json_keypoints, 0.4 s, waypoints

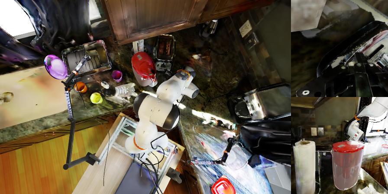R 538 129 50, 34 73 -60, -33 69 65, 1. Camera 37 39 1354, 18 10 -98, 50 -86 1
{"arm": {"points": [497.0, 41.7, 121.7, 541.6, 121.6, 43.3, 534.7, 136.1, 57.0]}}

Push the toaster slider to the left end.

{"arm": {"points": [490.5, 63.3, 120.9, 535.4, 142.0, 41.5, 528.6, 156.8, 55.2]}}
